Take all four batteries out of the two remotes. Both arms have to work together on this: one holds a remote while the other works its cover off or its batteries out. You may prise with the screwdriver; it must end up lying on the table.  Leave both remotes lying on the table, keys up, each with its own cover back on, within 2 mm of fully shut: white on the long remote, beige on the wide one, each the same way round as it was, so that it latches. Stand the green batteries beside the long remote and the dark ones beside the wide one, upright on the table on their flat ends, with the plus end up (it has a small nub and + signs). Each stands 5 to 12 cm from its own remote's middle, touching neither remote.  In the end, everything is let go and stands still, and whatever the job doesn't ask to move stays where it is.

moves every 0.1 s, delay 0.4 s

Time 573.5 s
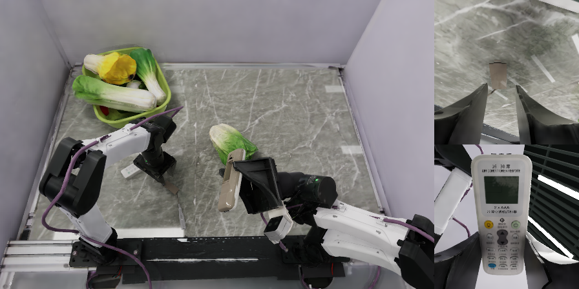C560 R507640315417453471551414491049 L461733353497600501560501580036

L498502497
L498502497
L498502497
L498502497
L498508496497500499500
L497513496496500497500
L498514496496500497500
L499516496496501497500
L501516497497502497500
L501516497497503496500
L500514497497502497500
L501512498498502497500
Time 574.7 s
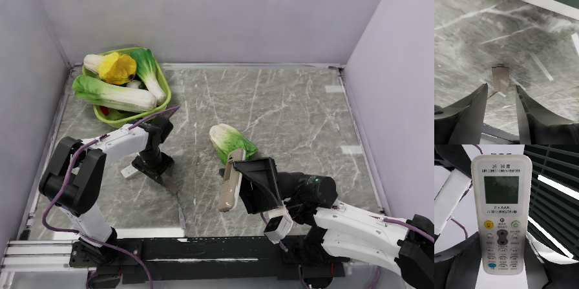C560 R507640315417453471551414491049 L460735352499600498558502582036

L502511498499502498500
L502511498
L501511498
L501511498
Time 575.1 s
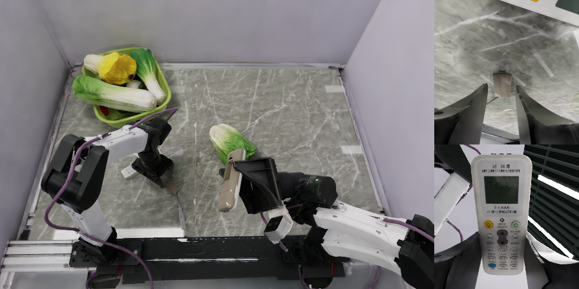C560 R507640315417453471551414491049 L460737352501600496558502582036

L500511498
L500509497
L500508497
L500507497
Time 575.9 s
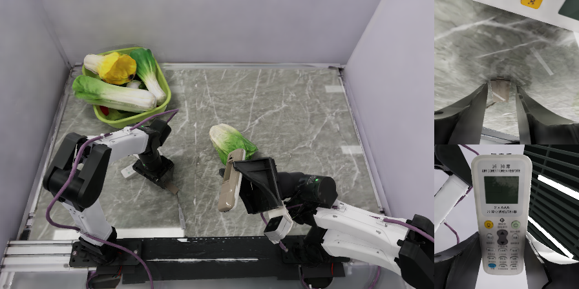C560 R507640315417453471551414491049 L460739352502600497558501582036

L500503499
L500503499
L500503499
L500503499
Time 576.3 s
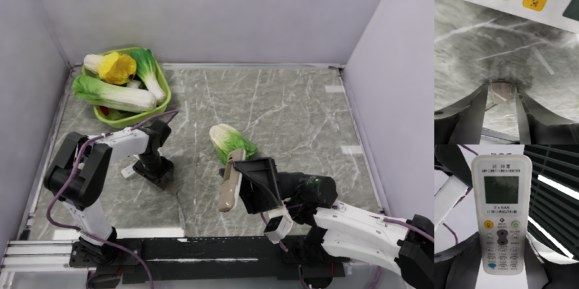C560 R507640315417453471551414491049 L460740352503600496559502581036

L500502499
L500502499
L500502499
L500502499
L500502499
L500502499
L500504499
L500505499
L500505499
L500505499
L500505499
L499505499
L499505499
L499505499
L499505499
L499505499
L499505499
L499505499
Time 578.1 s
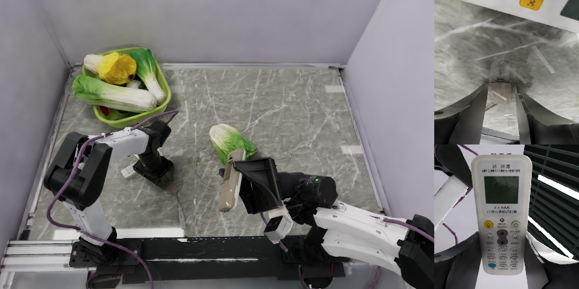C560 R507640315417453471551414491049 L460740352503600496559501581036

L499505499
L499505499
L499505499
L499505499500500501495
L499505499500500501495
L499505499500500501492
L498505497499500502492
L498505497499500502492
L497504496498500503492
L497505496498500503492
L496504496499500503492
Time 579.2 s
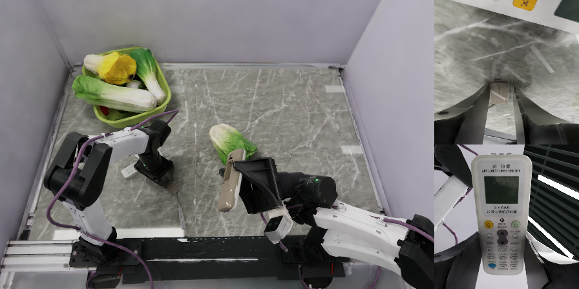C560 R507640315417453471551414491049 L461740353505600497559499580027

L496504496499500503495
L496504496499500503495
L496505496498500503506
L496504496499500503500
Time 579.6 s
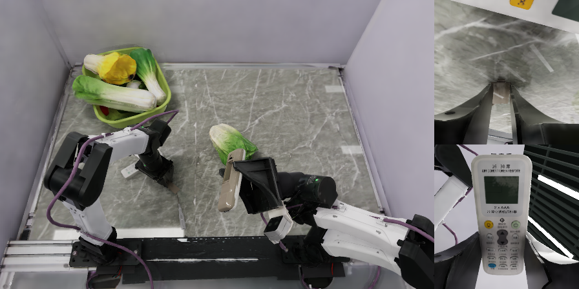C560 R507640315417453471551414491049 L461740353505600497559499580022

L496504496499500503500
L496504496499500503500
L496504496499500503500
L496504496499500503500
L496504496499500503500
L496504496499500503500
L496504496499500503500
L496504496499500503500
L496504497499500503500
L496504497499500503500
L496504497499500503500
L496500496499500503500
L496496496499500503500
L496485497499500503500
L496474498499500503500
L506453504502502499500
L517433512507504493500
L532415521515508485500
L542407521519511480500
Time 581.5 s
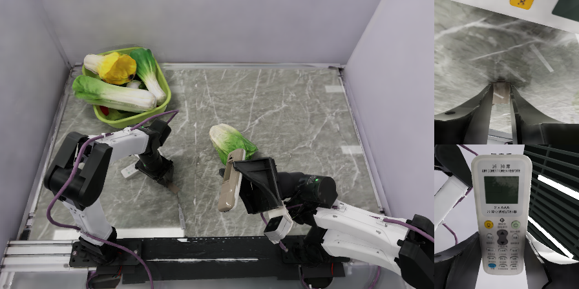C560 R507640315417453471551414491049 L461740352505600496559500580022

L546404513519514477500
L546405507518516476500
L543404499518517476500
L540400494519517475500
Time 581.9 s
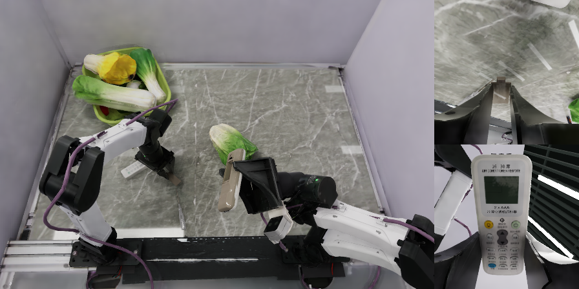C560 R507640315417453471551414491049 L464727357509600502561493579022

L537397486520518475500
L534394481521519475500
L529393474522519475500
L525393468522520475500
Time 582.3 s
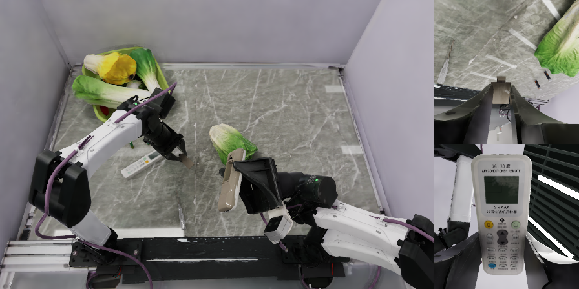C560 R507640315417453471551414491049 L478702361532593517568466565022

L519394461522520475500
L514394455522521476500
L509396449523521476500
L504397444523522477500
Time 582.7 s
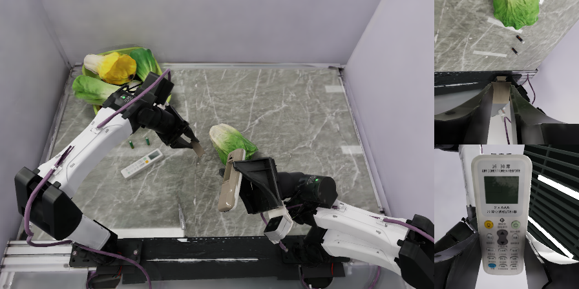C560 R507640315417453471551414491049 L487678358553581526567442546022

L501407438522521478500
L499414433522520479500
L503440433517516483500
L507458436514512487500
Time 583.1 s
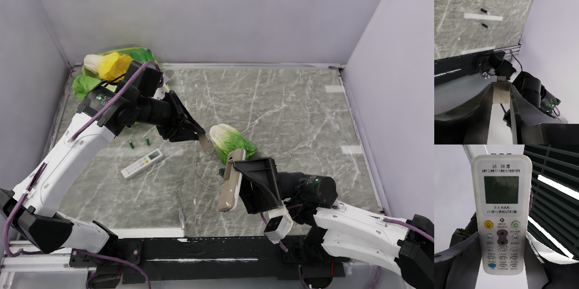C560 R507640315417453471551414491049 L491656350569566529561425526022

L513475452510507490500
L517487470507501491500
L513488490505497492500
L507483499505495492500
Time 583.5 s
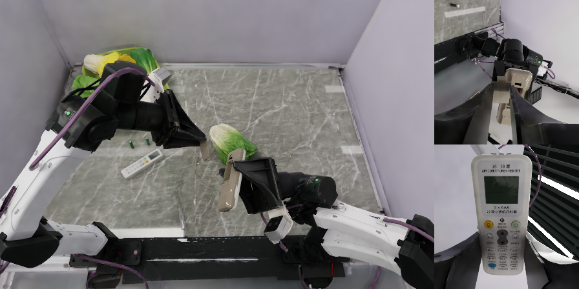C560 R507640315417453471551414491049 L493639334582552524552415504022

L500474502506496490500
L499473500506497490500
L498474498505498490500
L498475496505499491500
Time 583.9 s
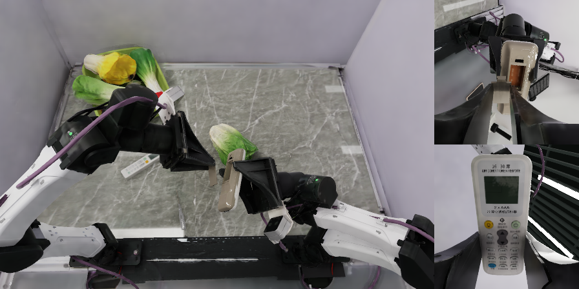C560 R507640315417453471551414491049 L498642323584551519553415498022

L497477496504500492500
L497482495503500494500
L498488497502501496500
L500492498
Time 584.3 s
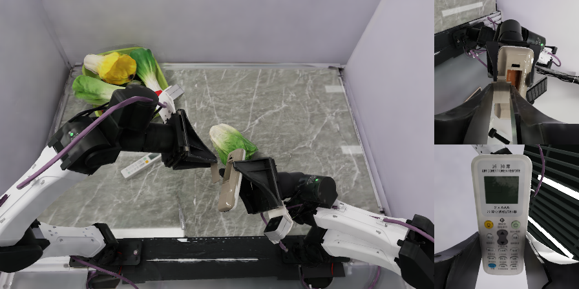C560 R507640315417453471551414491049 L499640324584549523551414499022

L500495499
L500497500
hold
hold
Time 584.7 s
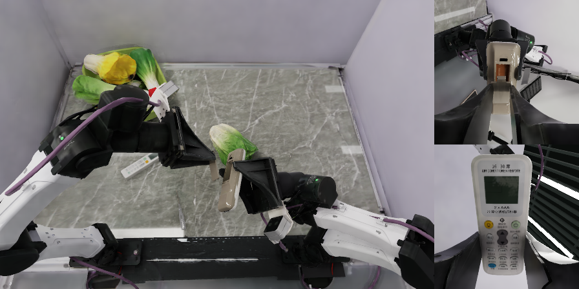C560 R507640315417453471551414491049 L498636324586544525546411496022

hold
L501502500
L501502500
L501502499
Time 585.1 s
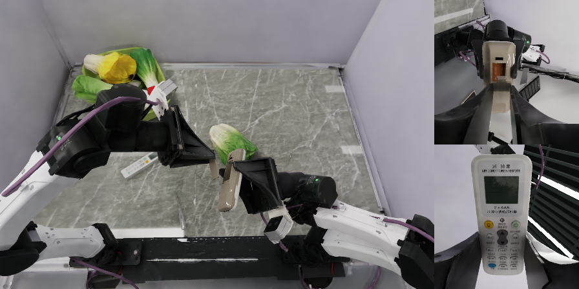C560 R507640315417453471551414491049 L498635323587542525545411495022

L501502500
hold
hold
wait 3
L502502498
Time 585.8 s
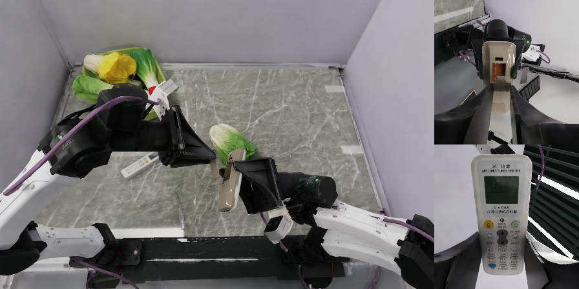C560 R507640315417453471551414491049 L499635323587543524545411496022

L504503498501501502500
L506504497501502502500
L508505498501502503500
L508506498502502504500
L508506498503502504500
L504505499503501503500
L501506501502499503500
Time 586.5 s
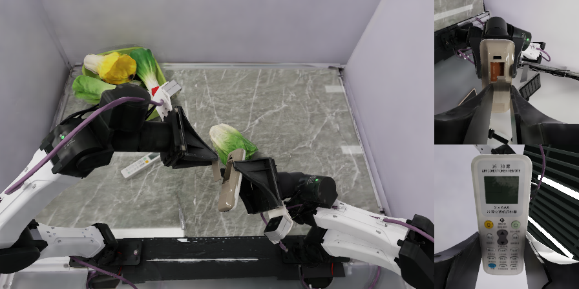C560 R507640315417453471551414491049 L500635322587543522545411495022

L499505502502499502500
L499505502
L499504502
L499504501
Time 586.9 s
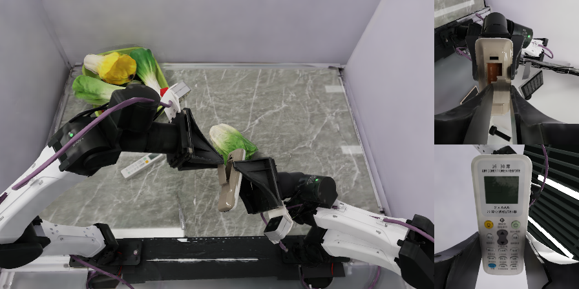C560 R507640315417453471551414491049 L503636321588544520546412493022

L499504501
L499504501
L499504501
L499503500
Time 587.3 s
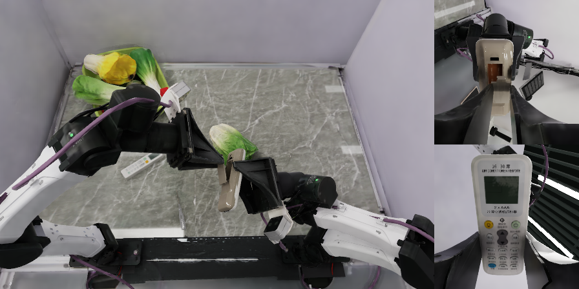C560 R507640315417453471551414491049 L502636321587544520547412492022

L499503500
L499503500
L499502500
L500502500
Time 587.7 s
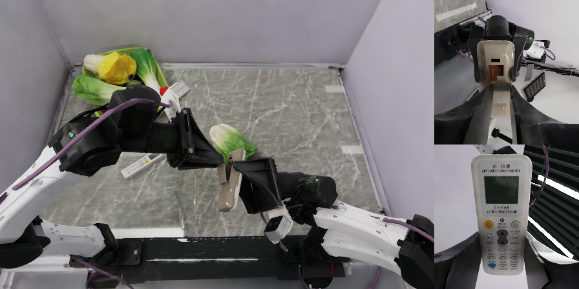C560 R507640315417453471551414491049 L502636322587545521547412491022

hold
hold
hold
hold
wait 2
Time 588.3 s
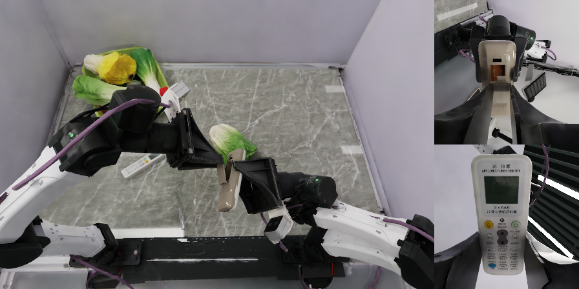C560 R507640315417453471551414491049 L502636322587545521548413491022

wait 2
L501500501
L501501501
L501501502
L502501502
L502499502
L503499501
L504499502
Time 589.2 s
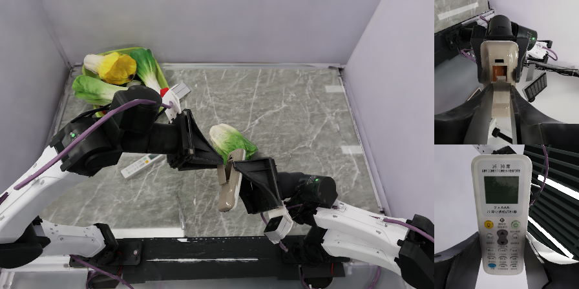C560 R507640315417453471551414491049 L502637322586546521548413492022

L504499502500500499500
L505498503
L505498503
L505498503
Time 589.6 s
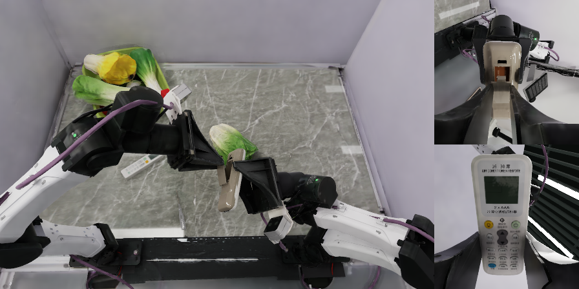C560 R507640315417453471551414491049 L502638322586547521549413492022

L505498503
L505498503
L505498503
L505498503
L504498503
L503498502
L502499502
L501499501
hold
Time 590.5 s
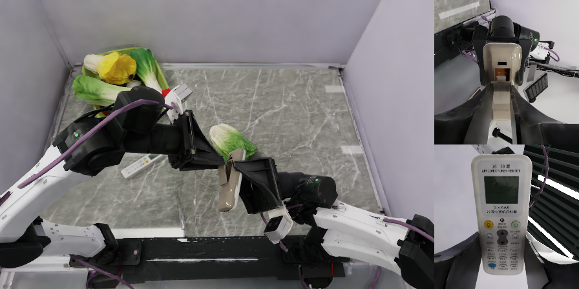C560 R507640315417453471551414491049 L503638322586547521549413492022

hold
hold
hold
hold
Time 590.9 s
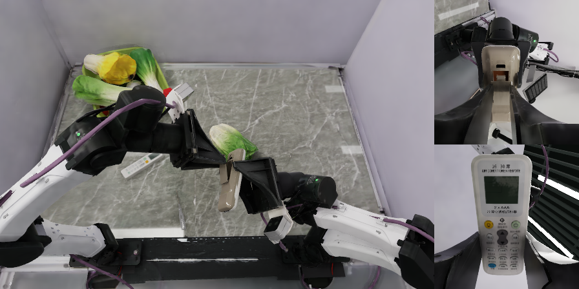C560 R507640315417453471551414491049 L504638323586546521548413492022

hold
L500502500500499501500
L500503500
L500503501501499501500
L500504503
L500505503
L500505503
L500504502
L500503502
L500503502
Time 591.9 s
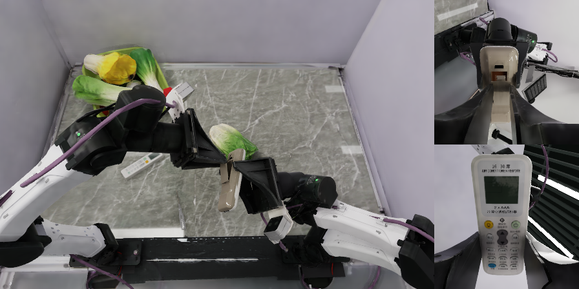C560 R507640315417453471551414491049 L504638323587545521548413492022

L499502502
L499502501
hold
hold
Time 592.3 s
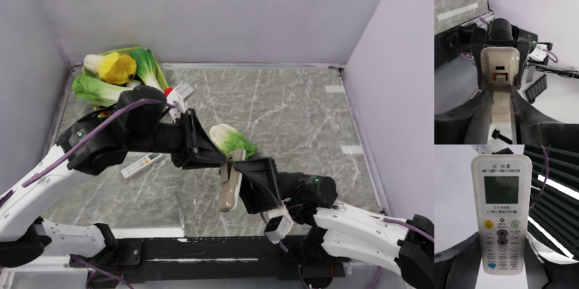C560 R507640315417453471551414491049 L504638323586546521548413492022

hold
hold
hold
hold
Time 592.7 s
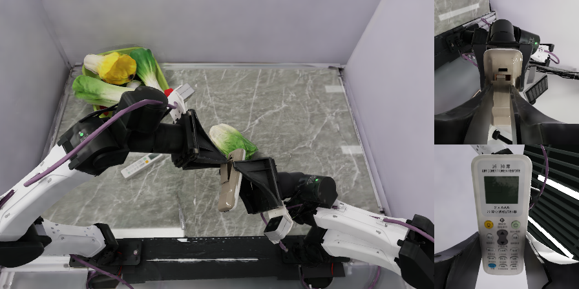C560 R507640315417453471551414491049 L504639324586546522549413492022

L500499501502499500500
hold
L501499500
L502499501501499499500
L503499501
L503499501
L503499501
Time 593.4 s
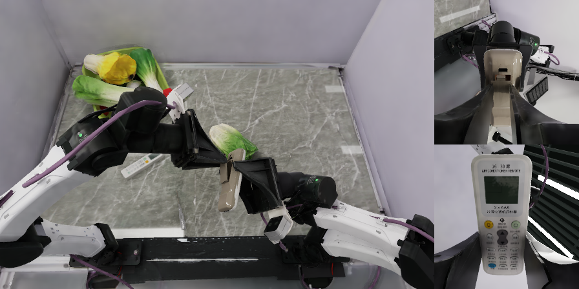C560 R507640315417453471551414491049 L504639324586546523549413492022

L503499501
L503499501
L502499501
L502499501
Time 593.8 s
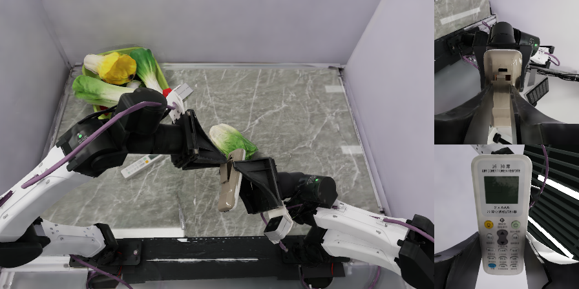C560 R507640315417453471551414491049 L504639324585546524549413491022

L502499501
hold
hold
L500502499
L499503498
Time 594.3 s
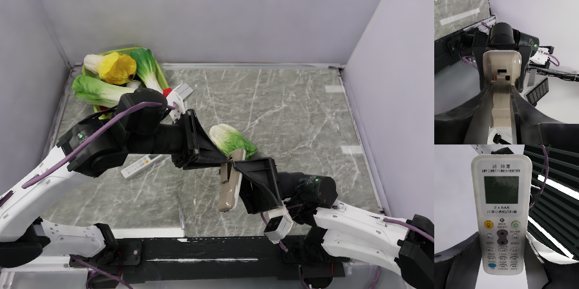C560 R507640315417453471551414491049 L504639324586545524548413491022

L499503498
L499503498
L499503498
L499504499
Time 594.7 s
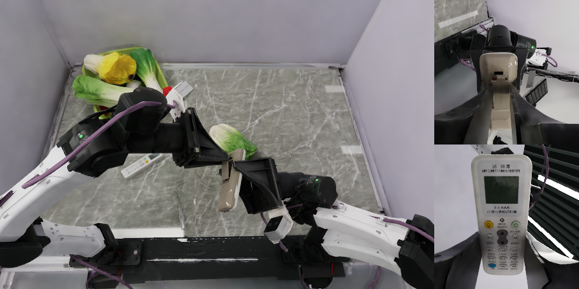C560 R507640315417453471551414491049 L505638325586544525547412491022

L499505499
L499505498499500502500
L499506498
L499506498
L499506498500499501500
L499506498
L499505497
L499500498
L498496499
L498495499
L498495499
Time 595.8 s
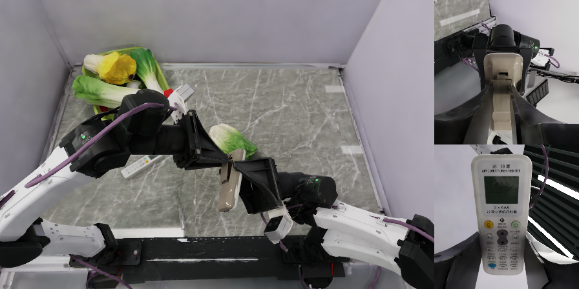C560 R507640315417453471551414491049 L505640324585546525549413492022

L499495499
L499496500
L500497500
L501498501
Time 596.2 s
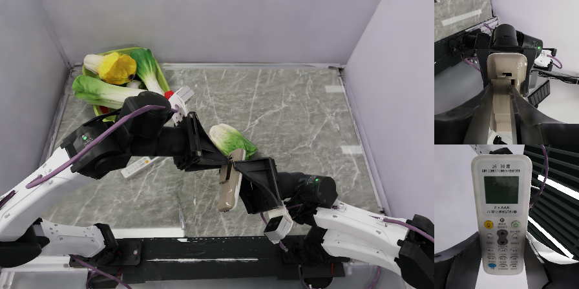C560 R507640315417453471551414491049 L505641324585546525550414492022

L501498501
L501498501
hold
hold
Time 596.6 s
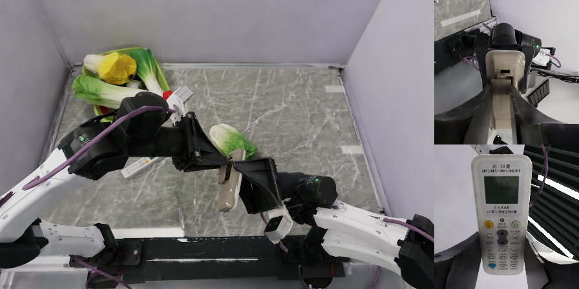C560 R507640315417453471551414491049 L505640324585545526549413491022

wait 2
L498499501
L497498501
L495497501
L494496501
L494495501502498500500
L493495501503495500500
L493494500505492499500
L493494500507489499500
L494495500508487498500
L495497504508485498500
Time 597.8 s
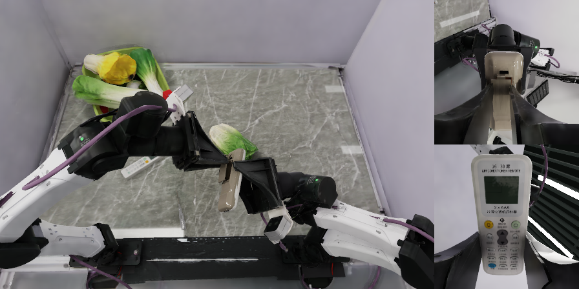C560 R507640315417453471551414491049 L504640324585545527548413491022

L496499508508484499500
L497499510507484499500
L498499511505488499500
L499500510503491500500
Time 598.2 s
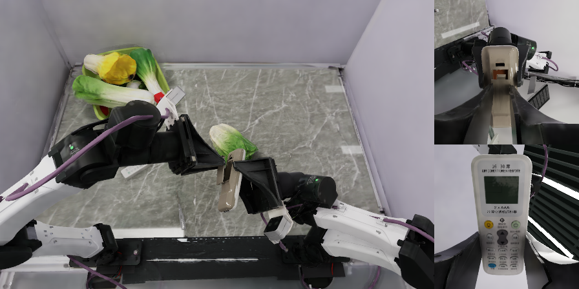C560 R507640315417453471551414491049 L503638322584541535547413489022

L499501509502494500500
L501502505501496500500
L502503504501497500500
L502504502
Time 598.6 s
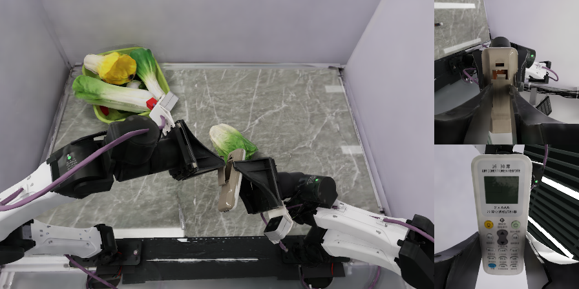C560 R507640315417453471551414491049 L503637322581538545548413488022

L502503502
L501502502
L500501502
L500502502
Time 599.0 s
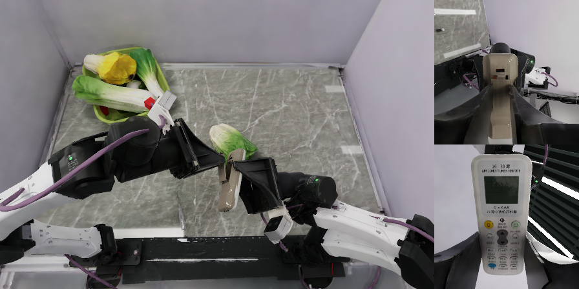C560 R507640315417453471551414491049 L503638323579537548547413489022

L500502502
L500502501
L500502501
L501502500
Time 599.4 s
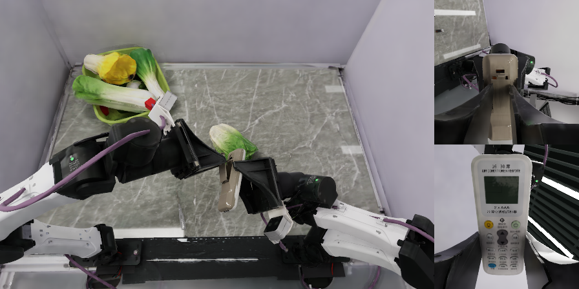C560 R507640315417453471551414491049 L503638323579537549547413489022

L500502501
hold
hold
hold
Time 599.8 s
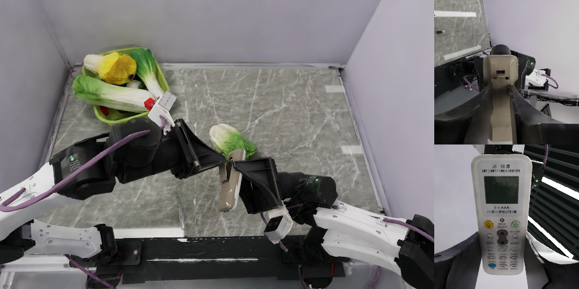C560 R507640315417453471551414491049 L503638324579537550548413489022

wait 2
L501501499
L502501499
L503501499
L503501500
L503501500
L504502499
L504503499
L505503499
L504503499
L504503499
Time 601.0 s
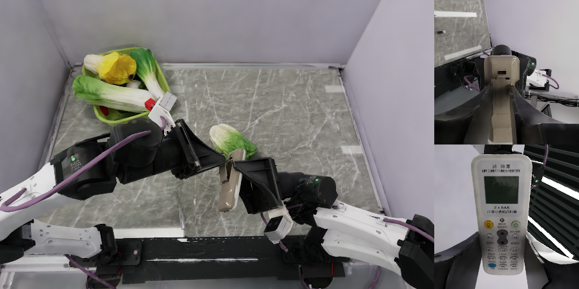C560 R507640315417453471551414491049 L503638324578537550548413489022

L504503498
L504503498
L504503498
L503503499
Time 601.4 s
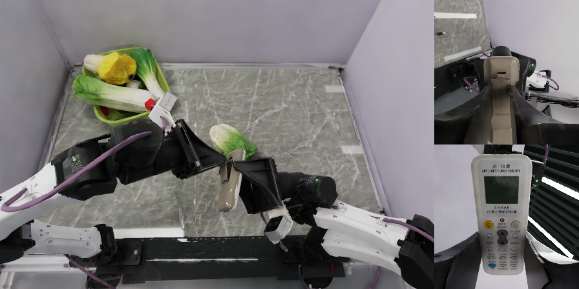C560 R507640315417453471551414491049 L503638324578536551548413489022

L503503499
L502503499
L501502499
hold
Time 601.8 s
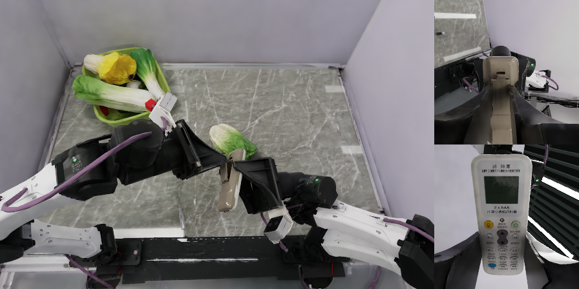C560 R507640315417453471551414491049 L504638324578536551547413489022

hold
hold
hold
hold
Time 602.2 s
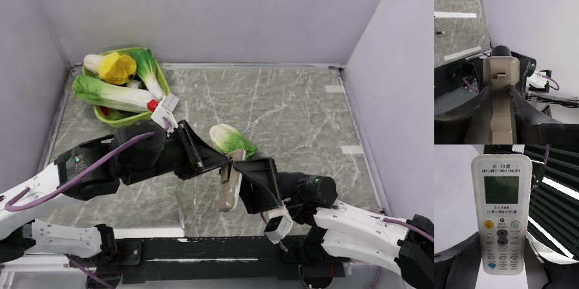C560 R507640315417453471551414491049 L504639324578537550548413489022

L499501500501500501500
hold
L499501500502501502500
L500502500
L500502500502501502500
L500502500503501502500
L499502500503501502500
L499501501502500501500
L500501501
L500501501500499500500
hold
